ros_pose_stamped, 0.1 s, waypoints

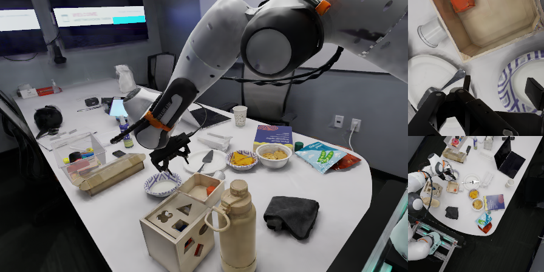R 697 145 107, 1 -36 -93, 26 90 -34, 71. Camera 30 534 592, 71 -56 -43, -65 -75 -9
pose: {position: {x: 0.6968, y: 0.1447, z: 0.1069}, orientation: {x: 0.127, y: 0.975, z: -0.179, w: 0.027}}
gripper: {position: 0.0713}

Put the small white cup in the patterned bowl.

pose: {position: {x: 0.6801, y: 0.0852, z: 0.1146}, orientation: {x: 0.346, y: 0.933, z: -0.099, w: 0.023}}
gripper: {position: 0.0723}
